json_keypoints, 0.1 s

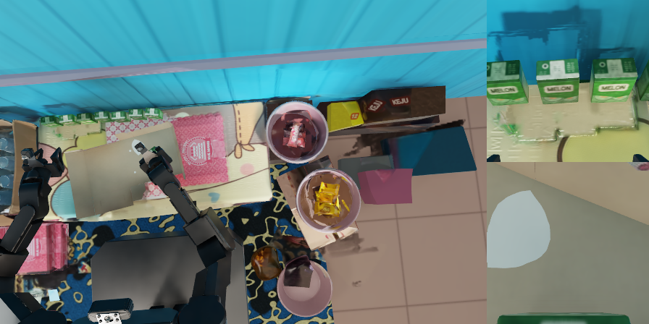R 517 12 71, 53 36 -76, 57 -82 1, 47. L 534 324 201, 82 0 -57, -1 -100 -1, 59. Camera 342 -328 1377, 9 0 -100, -8 -100 -1
{"right": {"points": [452.8, -31.4, 162.3, 497.9, 39.7, 70.4, 536.0, -15.8, 70.9]}, "left": {"points": [435.9, 324.7, 269.3, 534.0, 285.2, 200.4, 534.7, 363.8, 201.0]}}

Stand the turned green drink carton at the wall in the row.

{"right": {"points": [453.0, -32.4, 166.8, 500.0, 36.4, 75.2, 534.8, -14.3, 75.6]}, "left": {"points": [435.8, 324.7, 269.3, 533.9, 284.4, 200.4, 534.6, 364.4, 201.0]}}
